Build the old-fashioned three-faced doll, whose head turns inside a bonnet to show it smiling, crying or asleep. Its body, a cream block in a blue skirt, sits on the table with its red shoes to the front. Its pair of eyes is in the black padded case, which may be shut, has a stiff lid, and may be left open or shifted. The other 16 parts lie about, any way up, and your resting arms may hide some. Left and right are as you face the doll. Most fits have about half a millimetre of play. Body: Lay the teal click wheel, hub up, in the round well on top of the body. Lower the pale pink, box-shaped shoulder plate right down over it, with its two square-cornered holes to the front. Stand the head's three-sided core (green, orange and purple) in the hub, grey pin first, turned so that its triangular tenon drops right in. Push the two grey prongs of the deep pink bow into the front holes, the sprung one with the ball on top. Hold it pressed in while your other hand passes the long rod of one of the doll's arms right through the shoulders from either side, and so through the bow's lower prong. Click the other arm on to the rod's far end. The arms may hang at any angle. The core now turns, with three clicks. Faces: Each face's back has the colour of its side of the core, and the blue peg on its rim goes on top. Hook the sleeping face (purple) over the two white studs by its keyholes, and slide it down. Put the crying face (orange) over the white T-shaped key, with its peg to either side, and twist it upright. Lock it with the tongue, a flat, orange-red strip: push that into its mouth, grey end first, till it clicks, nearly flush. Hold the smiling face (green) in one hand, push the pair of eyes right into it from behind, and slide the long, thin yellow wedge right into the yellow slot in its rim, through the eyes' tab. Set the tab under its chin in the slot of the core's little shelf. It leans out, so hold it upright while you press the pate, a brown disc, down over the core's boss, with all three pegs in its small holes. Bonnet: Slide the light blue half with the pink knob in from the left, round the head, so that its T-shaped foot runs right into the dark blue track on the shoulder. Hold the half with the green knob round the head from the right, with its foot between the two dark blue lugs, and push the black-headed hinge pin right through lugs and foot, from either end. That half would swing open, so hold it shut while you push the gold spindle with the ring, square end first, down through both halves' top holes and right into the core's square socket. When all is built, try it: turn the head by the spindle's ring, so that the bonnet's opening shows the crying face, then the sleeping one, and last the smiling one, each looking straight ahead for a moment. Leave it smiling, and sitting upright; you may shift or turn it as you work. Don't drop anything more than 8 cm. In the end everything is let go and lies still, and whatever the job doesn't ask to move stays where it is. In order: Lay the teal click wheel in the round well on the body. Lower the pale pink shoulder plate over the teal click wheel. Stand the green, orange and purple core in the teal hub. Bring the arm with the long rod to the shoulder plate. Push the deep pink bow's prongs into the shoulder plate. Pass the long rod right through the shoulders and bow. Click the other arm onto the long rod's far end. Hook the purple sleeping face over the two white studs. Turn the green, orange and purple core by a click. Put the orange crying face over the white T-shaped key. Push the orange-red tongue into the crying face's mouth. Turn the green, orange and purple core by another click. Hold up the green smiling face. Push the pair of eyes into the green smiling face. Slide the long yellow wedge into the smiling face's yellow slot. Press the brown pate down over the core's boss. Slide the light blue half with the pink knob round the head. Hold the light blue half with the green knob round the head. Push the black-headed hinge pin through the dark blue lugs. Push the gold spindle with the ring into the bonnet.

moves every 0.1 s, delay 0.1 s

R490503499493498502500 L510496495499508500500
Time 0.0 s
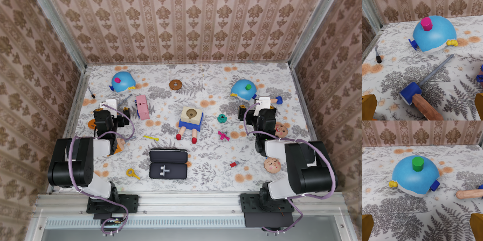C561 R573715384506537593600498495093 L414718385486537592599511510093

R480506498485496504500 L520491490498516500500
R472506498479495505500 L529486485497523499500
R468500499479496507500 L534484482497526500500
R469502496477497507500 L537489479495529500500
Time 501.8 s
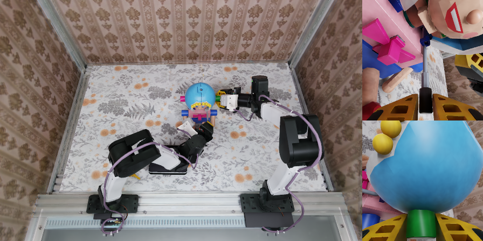C561 R529704388413534535501430571024 L522717365542521588544410500011

R500502499
R500502500
R500502500
hold
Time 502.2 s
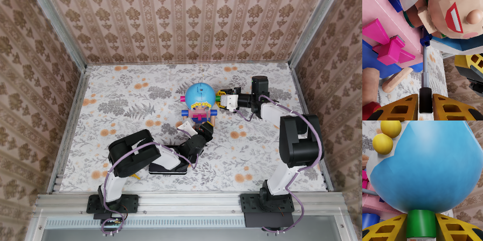C561 R529704388413534535501429571024 L522717365542521588544410500011

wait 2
R501502500498501499490
R501501501497501499490
R501501502496501500490
R502501502495501500490
R501501502495501500490
R501501502495501499490
R501501502495501499490
R501501501496501499490
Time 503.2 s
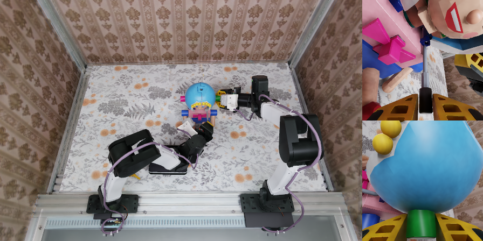C561 R529704388413534534501430572024 L522717365542521588544410500011

R501502501497501499490
R501502501
R501503500
R501503500
R501503499500501499490
R500503499501501499490
R500503499
R501503499
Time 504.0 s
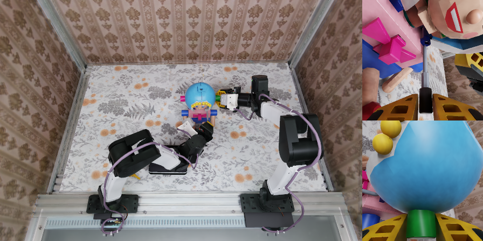C561 R529704388413535534501431572024 L522717365542521588544410500011

R502503499
R502503499
R501503499
R501503499
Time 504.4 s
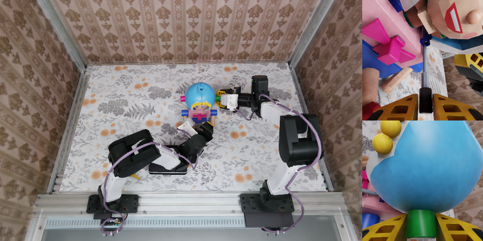C561 R529704388412534534501430572024 L522717365542521588544410500011

R502503499
R502503500
R502503499
R501503499
R502503499
R502503499
R502503500
R501503499
R501503499
R502502499
R503501499501503499490
R505501500501503499490
R506501499501503499490
R506501499500503499490
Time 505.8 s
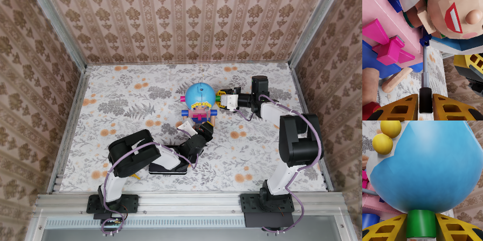C561 R529704388412534534501430571024 L522717365542521588544410500011

R506501499
R506501499500503499490
R506501499500503499490
R505502499
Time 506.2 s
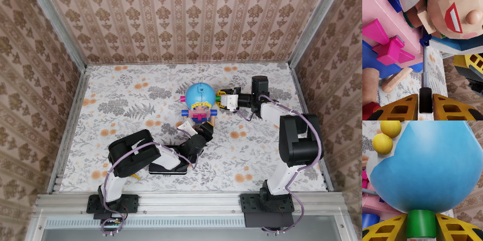C561 R529704388412534534501430571024 L522717365542521588544410500011

R504502499
R504502499
R504502499
R504502499
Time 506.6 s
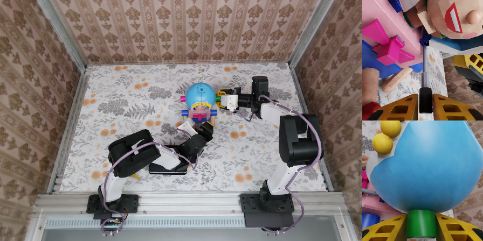C561 R529704388412533535501430571024 L522717365542521588544410500011

R504502499
R504502499
R504502499
R504502499
R504502499
R504501499
R504502499
R504502499
R504502499
R504502499
R504502499
R504502499
R505501499
R505500499
R506499499
R507499499500503498490
R507499499500502498490
R508498499500503498490
R509499499500503498490
R509499499500503498490
R509499499500503498490
R509499499500503498490
R509499499500503498490
R509499499500503498490
R509499499500503498490
R509499499500503498490
R509499499500503498490
R509499499500503498490
R509499499500503498490
R509499499500503498490
R509499499500503498490
R509499499500503498490
R509499499500503498490
R509498499500503498490
R509499499500503498490
R508497499
R506496498500502498490
R505495498500501498490
R504494497
R503493497501500497490
R502491497501500497490
R502492497501500497490
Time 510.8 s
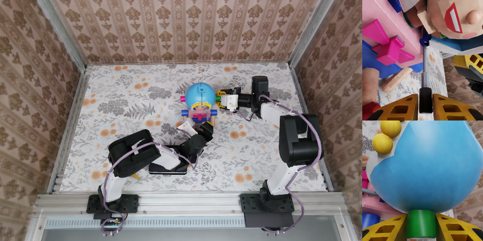C561 R529704388412534534501430571024 L522717365542521588544410500011

R502492497
R502492497
R502492497
R502492497
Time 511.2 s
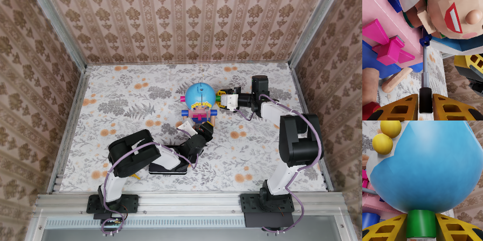C561 R529704388413535534500430571024 L522717365542521588544410500011

R502492497
R502493497
R501493498
R500494498
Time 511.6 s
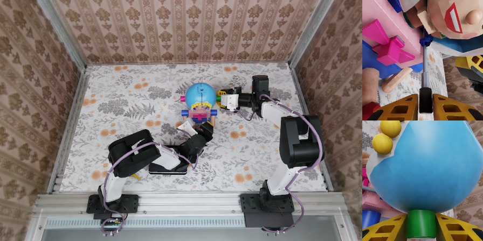C561 R530704388414537535499430571024 L522717365542521588544410500011

R499494498
R499495498
R499495499
R499496499
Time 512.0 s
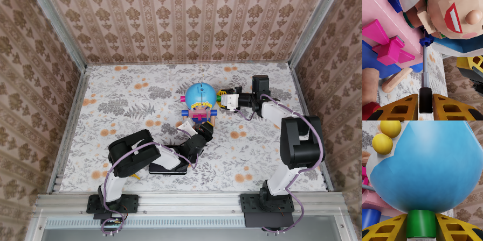C561 R530703388414537536499430571024 L522717365542521588544410500011

R499496499
R499496499
R499496499
R499496499
R499496499
R499496499
R499496499
R499496499
R499496499
R499495499
R498494499
R498495499
R498495499
R498495499
R498495499
R498495499
R498495500
R498495500
R498495499
R498495500
R498495500
R498495500
R498496500
R499496500
R499496500
R499496500
R498496500
R499496500
R499497500
R499497500
R499497500
R499498501
R500498501
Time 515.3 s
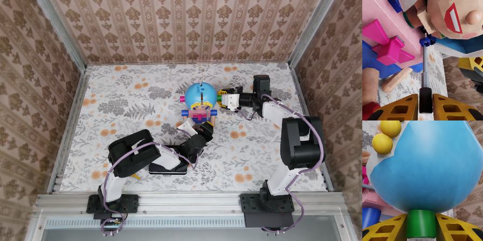C561 R531703388415537536499430571024 L522717365542521588544410500011

R499498501
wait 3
R499500500
R499501500
R499502500
R499503499
R498504499
R498505499
R498506499
R498507499
R497508499
R497508499
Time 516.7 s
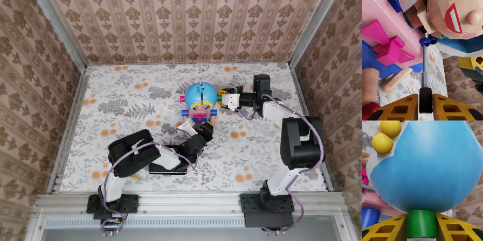C561 R531702388414537536500430571024 L522717365542521588544410500011

R498509499
R498509499
R498510499
R498510499
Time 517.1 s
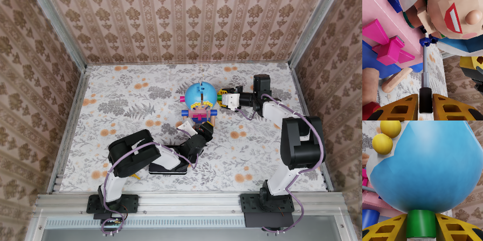C561 R531702388414536536500430571024 L522717365542521588544410500011

R498509499
R499508500
R499508500
R500508500
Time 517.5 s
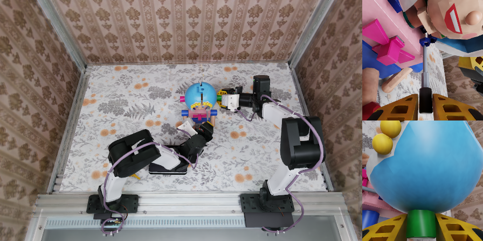C561 R530702388414535536500428570024 L522717365542521588544410500011

R500508500
R500507500498502499490
R501507500498501499490
R501507500497501499490
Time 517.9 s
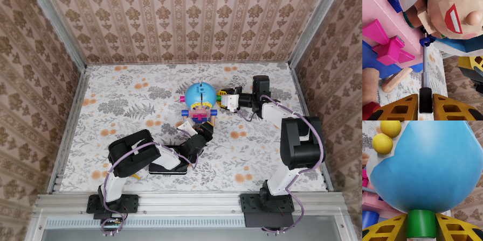C561 R530703388414535536500428570024 L522717365542521588544410500011

R502506500497501499490
R502505501
R502504501
R501504501
R501504501
R501502501
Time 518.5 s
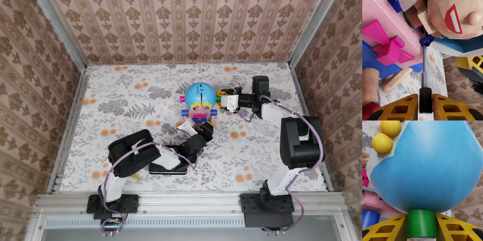C561 R530703388414536536500428570024 L522717365542521588544410500011

R501502500
R501502500
R501502500
R501502500
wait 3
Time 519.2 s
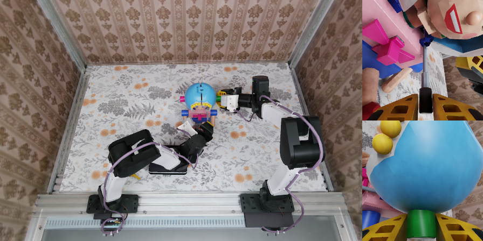C561 R530703388414536536500429570024 L522717365542521588544410500011

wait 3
R500501501498501500490
R500501502
R499501503496500500490
R499501504496500500490
R499501503497500500490
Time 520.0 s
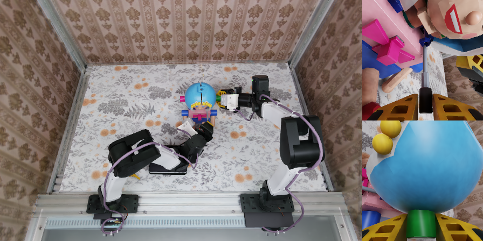C561 R530703388414537535500431572024 L522717365542521588544410500011

R499501503
R499499502
R499498502
R499498502
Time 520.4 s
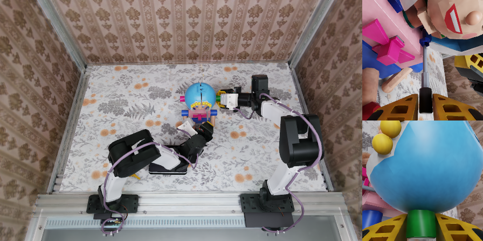C561 R530704388414538534500433574024 L522717365542521588544410500011

R499497502
R499498502
R499498502
R499498502
R499498502
R499498502
R500498501
R500498501
R500498501
R500498501
R499498501502501500490 L500500501501501500490
R499499500503501500490 L500499501
R498499499504501500490
R498500498505500500490
R500500498505500500490
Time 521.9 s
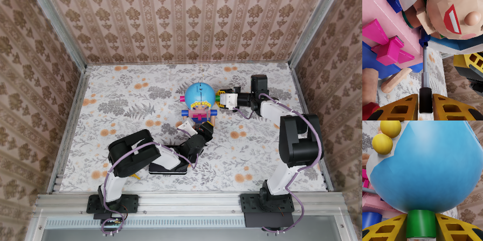C561 R529704388414538534500433574024 L522717365542521588544410500011

R501500498504500499490
R501500498504500499490
R501500498504500499490
R501500498504500499490
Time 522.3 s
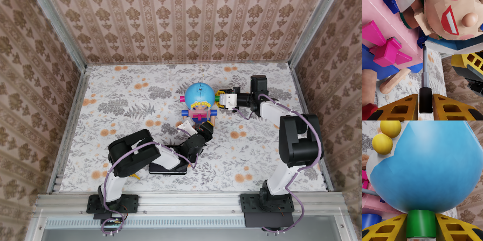C561 R529704388414537535500432574024 L522716365543520588544410499011

R502500498504500499490
R502499499503500499490
R502499499
hold
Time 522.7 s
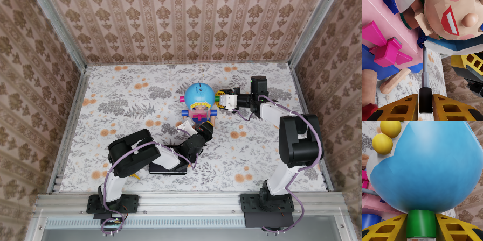C561 R529705388414536535501431572024 L522716365543520588544410499011

hold
hold
hold
hold
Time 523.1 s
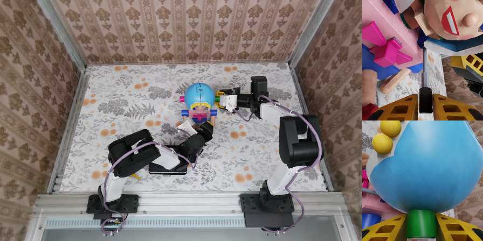C561 R529705388414536535500430571024 L522716365543520588544410499011

R502499500 L499502501
R503499501 L499502502
R503499501 L499501503
R503500501 L500501503
R502500501 L501501503
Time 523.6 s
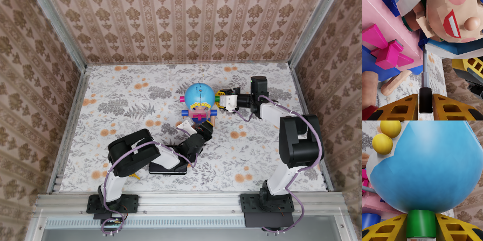C561 R529704388414536535500429571024 L521717366542520588544410499011

R502500500 L501501503
L501501504
R502499501 L501501505
L501501504
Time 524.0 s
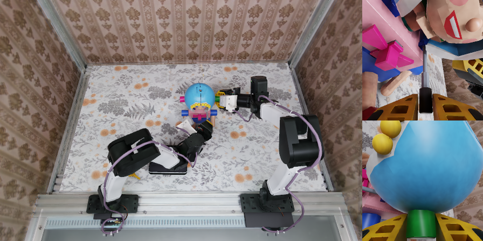C561 R529704388414536535500429571024 L521717366543520588544410499011

L501501504
L501500503
L501500503
L501500503
L501500503
L501500503
L501500503
L501500503
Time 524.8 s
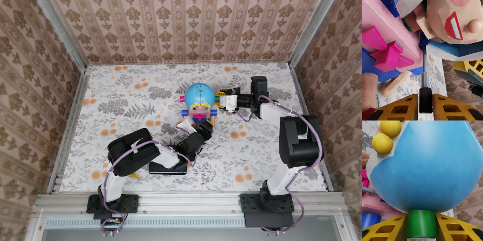C561 R529704388414536535500429571024 L521717366544521588544410499011

L501500502
hold
hold
hold
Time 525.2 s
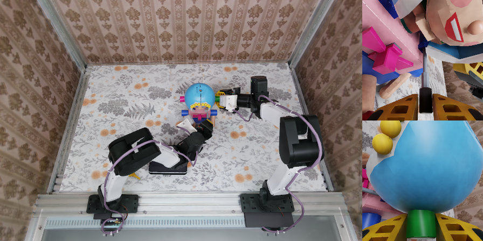C561 R529704388414536535499430571024 L522717367543520588544410499011

hold
R501500500
R502500500500501500490 L499500500500501500490
R502500500 L499500501
L499500501499502500490
L499500502
L499500503
L499500504
L500500504
L500500505500501499490
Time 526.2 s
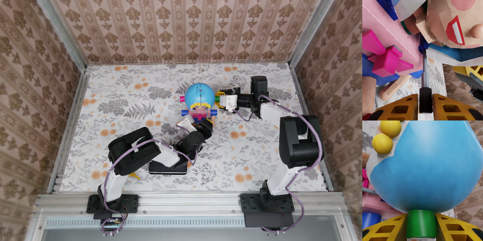C561 R529704388414537536500430571024 L522717368544520588544410499011

L500500506500501498490
L500500507
L500499508500501496490
L500499509500501496490
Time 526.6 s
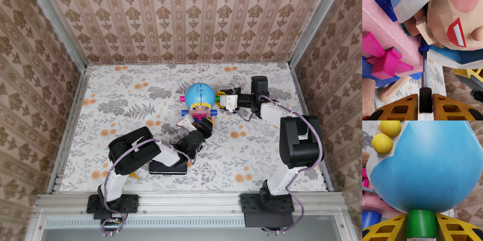C561 R529704388414537536500430571024 L522717369544520588544410499011

L500499509500501495490
L500499509499501495490
L500499509499501494490
L500499508499501495490
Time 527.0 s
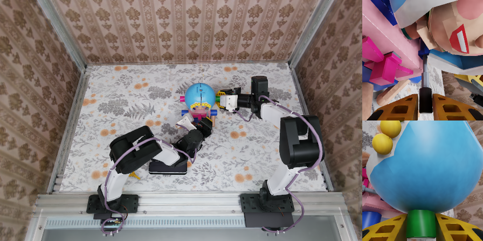C561 R529704388414537536500430571024 L522717370544519588542409498011

L500499506499501495490
L500499504499501496490
L500499504499501496490
L500499503499501496490
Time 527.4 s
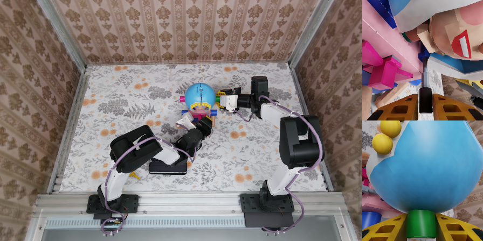C561 R529704388414537536500430571024 L522717371545518587541409498011

L500499503499501496490
hold
hold
hold
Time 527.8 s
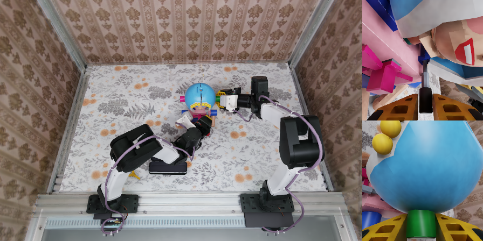C561 R530704388414537536500430571024 L522717372546518587538407499011

hold
hold
L500500500500500497490
L500500501500500494490
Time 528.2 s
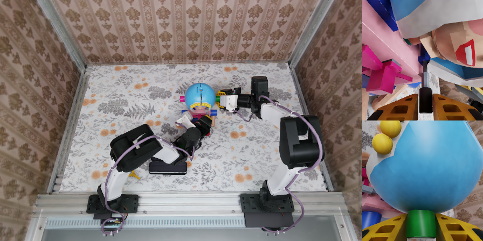C561 R530704388414537536500430571024 L522717372546518587537407499011

L500500502500500491490
L500500502500500489490
L500499502500500488490
L500499502500501487490
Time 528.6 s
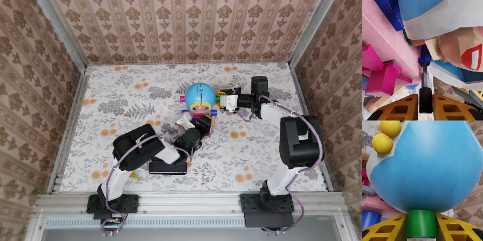C561 R529704388414536536500430571024 L522717373546513588529404499011

L499499502500501486490
L499499502500502486490
L499499502500502487490
L499500502500502488490
